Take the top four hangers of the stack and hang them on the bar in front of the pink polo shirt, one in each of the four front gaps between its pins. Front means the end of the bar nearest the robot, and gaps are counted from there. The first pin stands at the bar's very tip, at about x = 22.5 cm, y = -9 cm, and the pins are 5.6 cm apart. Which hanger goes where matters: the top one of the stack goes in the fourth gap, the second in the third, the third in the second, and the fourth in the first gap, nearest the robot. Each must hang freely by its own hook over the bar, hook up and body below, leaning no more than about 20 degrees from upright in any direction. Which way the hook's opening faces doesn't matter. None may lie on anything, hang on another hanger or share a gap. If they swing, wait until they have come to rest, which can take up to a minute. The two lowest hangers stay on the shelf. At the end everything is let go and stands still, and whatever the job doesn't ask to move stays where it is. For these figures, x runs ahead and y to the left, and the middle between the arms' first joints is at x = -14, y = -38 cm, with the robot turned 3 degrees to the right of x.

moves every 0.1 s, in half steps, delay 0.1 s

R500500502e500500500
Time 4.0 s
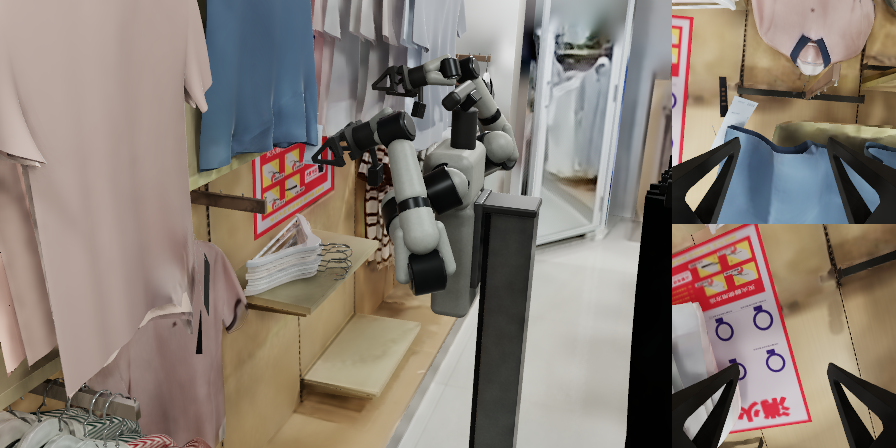C520 R528583757414535537453471417089e617632765 L490599645418543537462507408089e542639573

R496500509494502500500e498500501
R492500515489502501500e495500503
R486500521485504500500e493500504
R483498525483504502500e492500506
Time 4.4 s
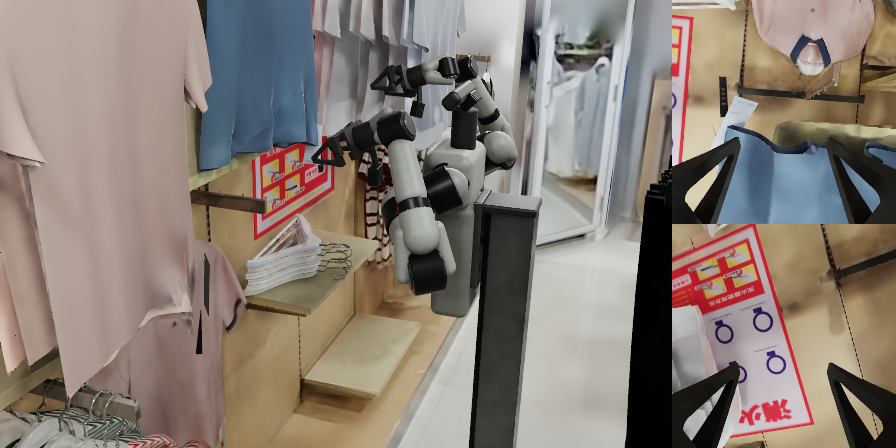C520 R527583758414537535453469418089e617631765 L490599645418543537462507408089e542639573

R480498530479504503500e490500508
R475498535476506504500e487500509
R472498538472508503500e485500511
R469498540470508503500e483500512
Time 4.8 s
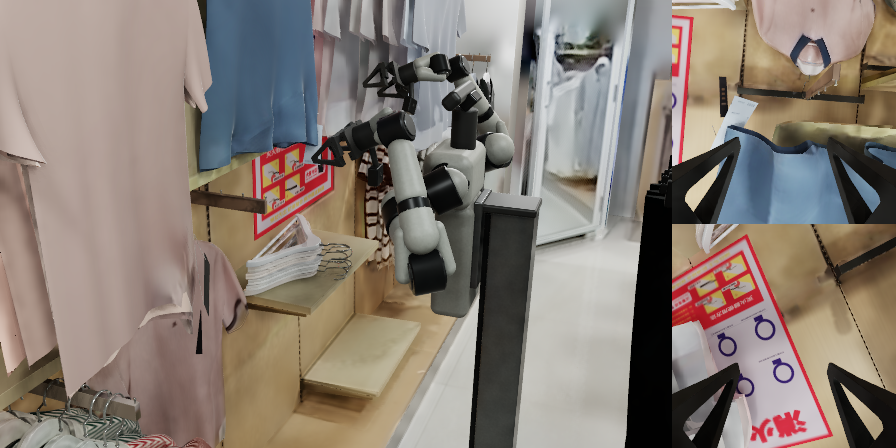C520 R521584762415542531452457424089e614630767 L490599645418543537462507408089e542639573

R467500541470508503500e481498512
R465502543468508504500e481500512
R461504542464508503500e478498513
R457508539463508501500e476496515
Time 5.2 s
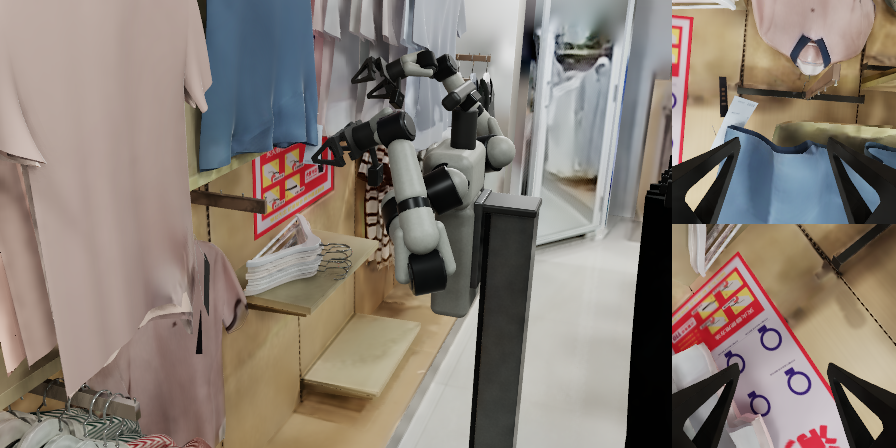C520 R513585769416548524449442437089e610629770 L490599645418543537462507408089e542639573

R454510536465508499500e474494514
R452512533465508499500e472494514
R450514529463508499500e472492514
R449518522464508497500e470492513
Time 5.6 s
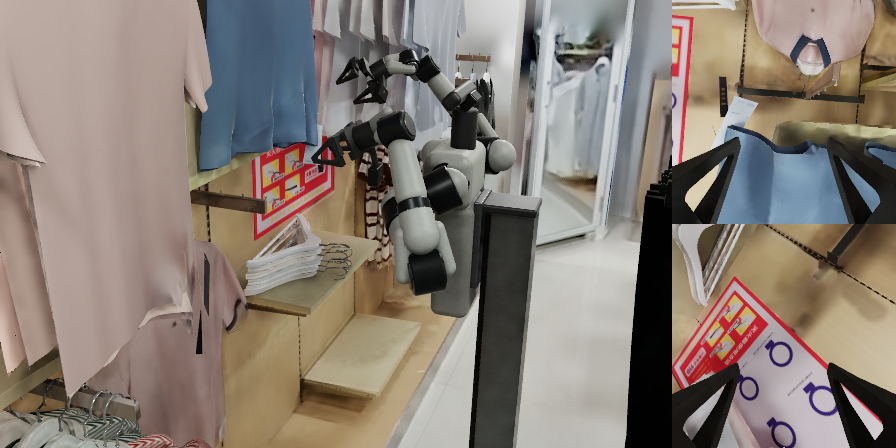C520 R503589775418556514444430456089e604627773 L490599645418543537462507408089e542639573

R446522517464508495500e470490513
R447526514465510493500e470488511
R447530507467510492500e470486511
R449532499469510490500e469486509
